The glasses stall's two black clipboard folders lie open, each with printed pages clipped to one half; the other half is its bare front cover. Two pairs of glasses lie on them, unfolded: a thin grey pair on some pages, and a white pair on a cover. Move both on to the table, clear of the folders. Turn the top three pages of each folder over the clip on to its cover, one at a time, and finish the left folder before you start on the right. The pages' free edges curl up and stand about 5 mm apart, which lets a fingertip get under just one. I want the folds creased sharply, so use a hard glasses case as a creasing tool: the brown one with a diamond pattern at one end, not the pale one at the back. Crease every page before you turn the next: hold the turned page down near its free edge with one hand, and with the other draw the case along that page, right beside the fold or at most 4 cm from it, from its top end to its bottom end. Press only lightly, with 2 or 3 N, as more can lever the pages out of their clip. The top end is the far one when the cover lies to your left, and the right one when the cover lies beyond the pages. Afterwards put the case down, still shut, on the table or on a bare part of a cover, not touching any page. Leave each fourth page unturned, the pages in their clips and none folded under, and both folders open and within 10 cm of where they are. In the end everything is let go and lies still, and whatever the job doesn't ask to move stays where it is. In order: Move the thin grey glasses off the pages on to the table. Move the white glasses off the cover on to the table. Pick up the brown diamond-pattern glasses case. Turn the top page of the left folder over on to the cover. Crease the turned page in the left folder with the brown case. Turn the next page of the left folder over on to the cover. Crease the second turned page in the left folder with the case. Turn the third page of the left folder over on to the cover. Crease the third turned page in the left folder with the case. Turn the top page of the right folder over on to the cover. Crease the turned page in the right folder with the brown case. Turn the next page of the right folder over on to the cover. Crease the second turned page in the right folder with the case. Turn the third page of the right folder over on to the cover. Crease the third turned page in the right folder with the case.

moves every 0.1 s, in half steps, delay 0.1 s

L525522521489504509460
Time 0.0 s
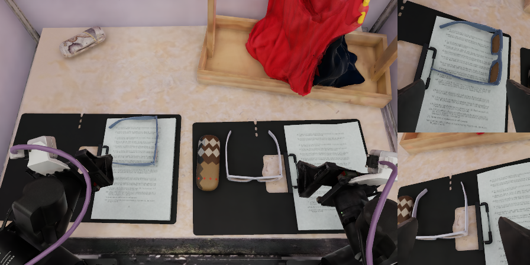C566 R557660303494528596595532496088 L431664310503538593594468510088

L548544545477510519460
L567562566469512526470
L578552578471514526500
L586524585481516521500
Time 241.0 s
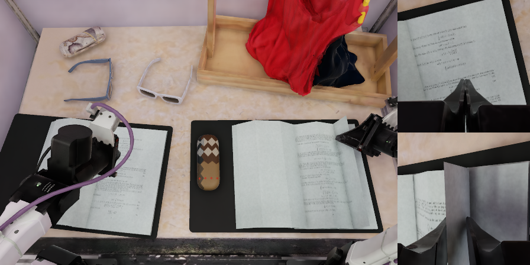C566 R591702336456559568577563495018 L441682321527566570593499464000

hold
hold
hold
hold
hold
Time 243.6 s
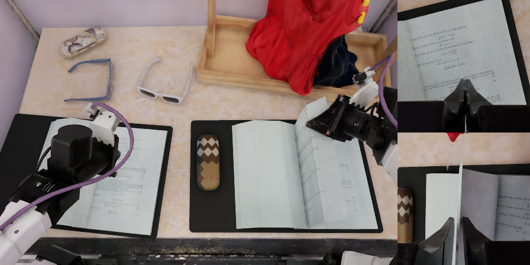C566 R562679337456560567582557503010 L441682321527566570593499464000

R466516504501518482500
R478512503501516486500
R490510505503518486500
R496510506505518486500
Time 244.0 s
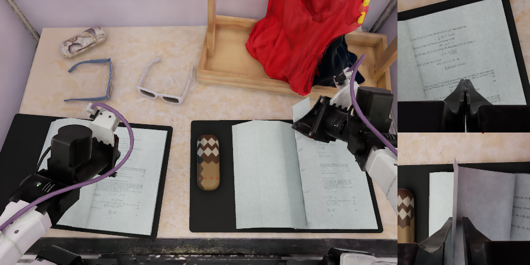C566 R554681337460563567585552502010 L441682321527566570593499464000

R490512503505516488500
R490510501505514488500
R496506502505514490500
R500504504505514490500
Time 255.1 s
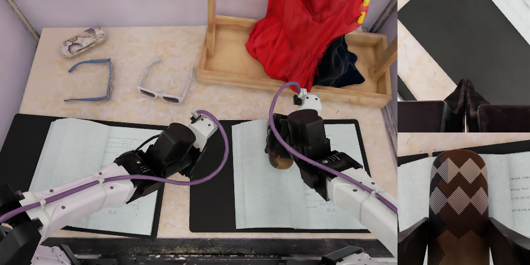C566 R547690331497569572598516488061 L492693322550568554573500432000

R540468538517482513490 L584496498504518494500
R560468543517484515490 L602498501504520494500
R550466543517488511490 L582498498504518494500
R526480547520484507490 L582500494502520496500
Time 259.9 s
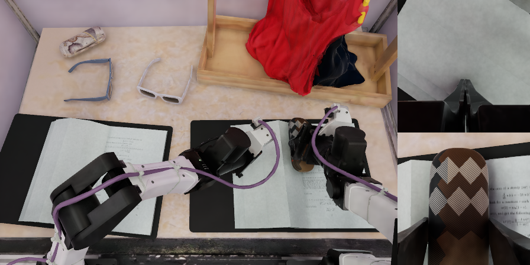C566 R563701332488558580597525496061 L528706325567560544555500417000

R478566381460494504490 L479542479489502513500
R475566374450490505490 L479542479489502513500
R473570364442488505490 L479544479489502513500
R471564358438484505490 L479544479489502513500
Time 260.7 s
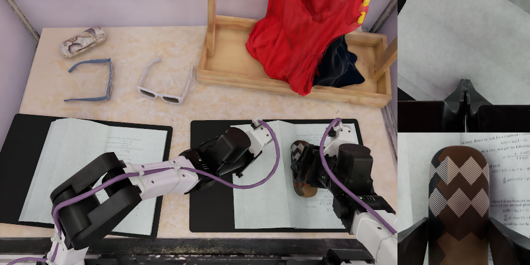C566 R562701314488570570597524493061 L528706325567560544555500416000

R467556364438476507490 L479542479489502513500
R466552352434474506490 L479544479489502513500
R467552364440478507490 L479542479489502513500
R470556356437478509490 L479542479489502513500
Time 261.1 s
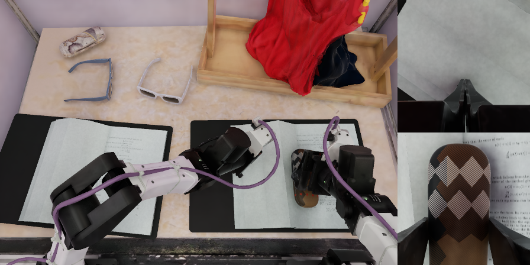C566 R561701308486577562597523494061 L528706325567560544555500416000

R472558348433478510490 L479544479489502513500
R472558356437480511490 L479542479489502513500
R473556366441482511490 L479542479489502513500
R473560358443484511490 L479542479489502513500
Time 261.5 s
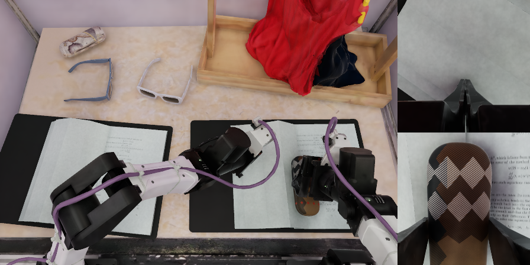C566 R560701304484581557597522496061 L528706325567560544555500416000

R473558362445486511490 L479542479489502513500
R473558366445488511490 L479544479489502513500
R475562361445488511490 L479542479489502513500
R477558363457490510490 L479542479489502513500
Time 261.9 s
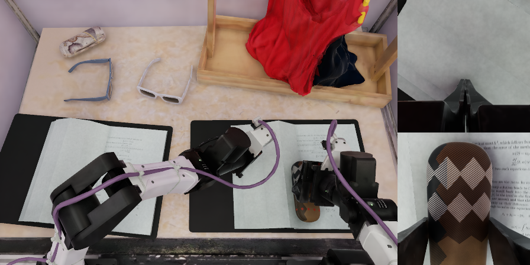C566 R560701300483583554597522497061 L528706325567560544555500416000

R477556369459490510490 L479544479489502513500
R477558371455490510490 L479542479489502513500
R478560377460492508490 L479542479489502513500
R482558381470494506490 L479542479489502513500
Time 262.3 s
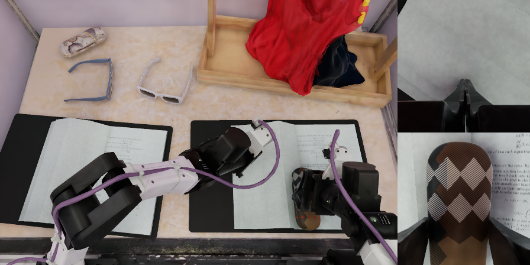C566 R559701295482581556597523498061 L528706325567560544555500416000

R483556373474496507490 L479544479489502513500
R482556377470496506490 L479542479489502513500
R484556395464494508490 L479544479489502513500
R484554415460494508490 L479542481489502513500
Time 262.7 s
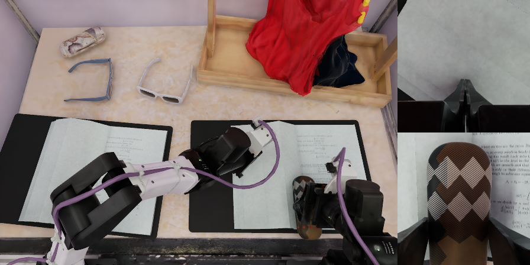C566 R559701289483577561597523499061 L528706324567560544555500416000

R484552421460494508490 L479544481489502513500
R482546423462494508490 L479542481491502514500
R484532423462494508490 L479544481489502513500
R484520423462494508490 L479544481489502513500
R484520425462494508490 L479542481489502513500
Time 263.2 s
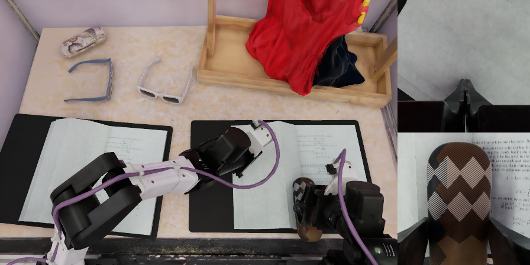C566 R559701288482578560597523499061 L528706324567560544555500416000

R485520435468494506490 L479544481491502514500
R487524447474494507490 L479544481491502514500
R489526451476496507490 L477544481489502513500
R500500500500500500490 L479542481489502513500
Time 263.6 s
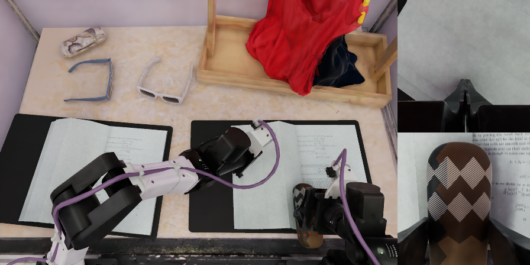C566 R559701285482581556597523498061 L528706324567560544555500416000

L479542481491502514500
L479544481491502514500
L479542481489502513500
L477542481491502514500
L477544481489502513500
L479544481489502513500
L479542481489502513500
L479544479489502513500
L479542481491502514500
L479542481489502513500
L479542481489502513500
R504466500 L475506479489502513500
R506434502 L471468476489502513500
R508402502 L467432474491502514500
R506390502 L469394474491500512500
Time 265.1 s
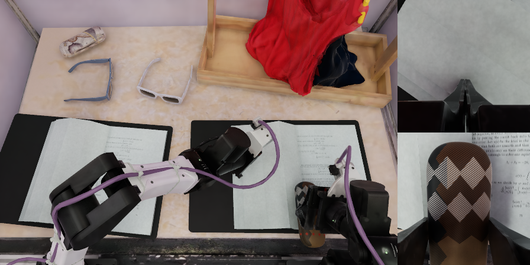C566 R560695286483581557597523497061 L526706323566563542554500416000

R494400498494496500490 L469360486498496504500
R489442489492494500490 L492358502506496492500
R482446493490496499490 L495332512511494483500
R489474489490500499490 L505358518513494481500
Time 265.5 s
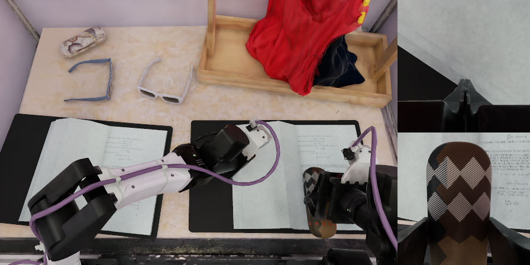C566 R559679288482579559597523499061 L518701318557573536554499416000

R470482508490504497490 L479382521513488483500
R452500528494506494490 L459398524515482481500
R434510541494506492490 L432408528515476481500
R458500544502514494490 L446416529513476481500
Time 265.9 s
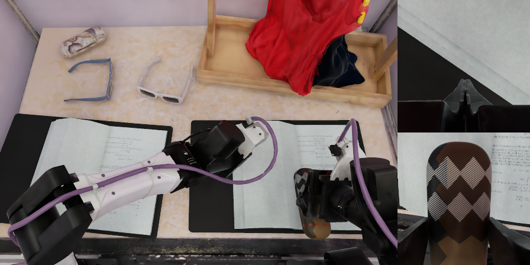C566 R552678288480583552598521504061 L514694316557573537555499417000

R463494558510522495490 L446418537515474481500
R456488566514522495490 L446422537515472481500
R436488573516514493490 L424432534515470483500
R449488561514512497490 L446428535517474481500
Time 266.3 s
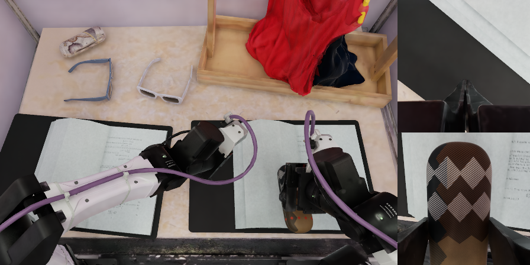C566 R544680292484586549599517502061 L502693316553574541562499421000

R451494563512516495490 L448424537517474481500
R449492563514516495490 L444426537517474481500
R430488570516512495490 L424432536517470483500
R445488557514510497490 L442432535517474483500
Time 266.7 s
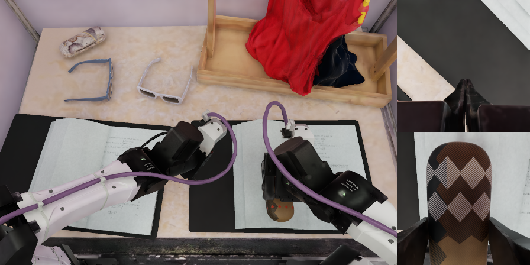C566 R535682299489587549599512501061 L491691317549574546569499427000

R449492557514510497490 L444432533519474483500
R447490557514510497490 L440438533517474485500
R428492566512508495490 L418446532517470487500
R445494553512508495490 L438440533517472485500
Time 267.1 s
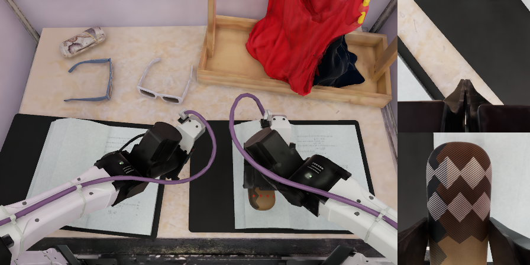C566 R526683306492586550600509500061 L480690318546573551575500434000

R447496551512508495490 L440440531517474487500
R447494551512508495490 L436444529517474487500
R433496561510508493490 L416450530515470489500
R447496549510506493490 L435452527515476489500
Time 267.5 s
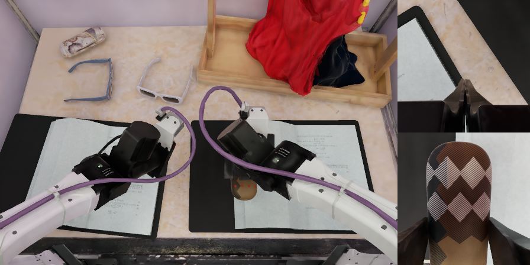C566 R515685313495586550600506499061 L467689320539572557582500443000

R449498547510508493490 L437450525517476489500
R450498545511508491490 L435452523517478491500
R435498555509506488490 L415456524515474491500
R456502538507506488490 L437452523517480491500
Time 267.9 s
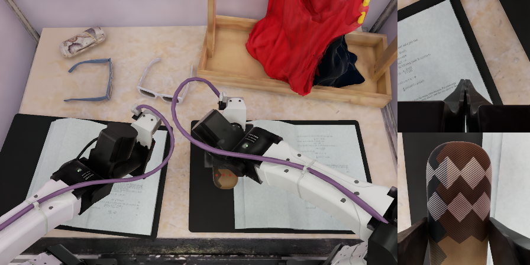C566 R506686320496585552600505499061 L458688321534571561588500452000

R477518523505506488490 L439454523516482493500
R495528514505506488490 L437458519516484495500
R491534518505506488490 L419460520514480495500
R489528517507504490490 L437458521516484495500
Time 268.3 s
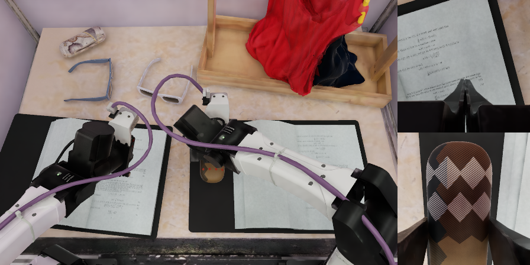C566 R500690324499586552600502498061 L446687322527571565592499462000

R489530517508504494490 L469458518516494495500
R493528514510504497490 L495462516516500495500
R497530514510504499490 L501464514514502495500
R504530508508504496490 L499464516516500497500
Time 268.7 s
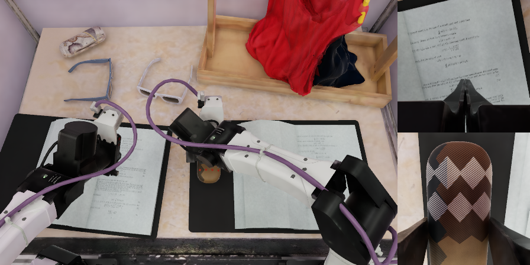C566 R497695325500586552600501498061 L441686322525571566594499466000

R512536501506504494490 L499462518516498497500
R512532501506504492490 L497462518516498497500
R512532501506504492490 L497464518516498497500
R512530501504504492490 L499468518514498497500
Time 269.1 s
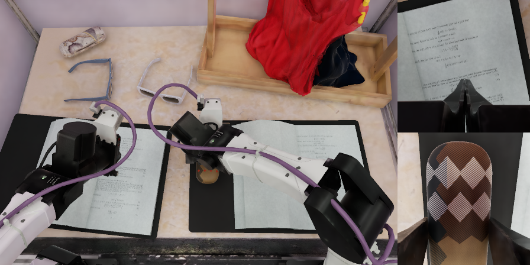C566 R497699326499585552600502498061 L441685322525570567594499466000

R512530499504504492490 L501478516510498497500
R514528499504504492490 L501486512506498498500
R514528499504504492490 L501490510
R514524497504504492490 L502492508
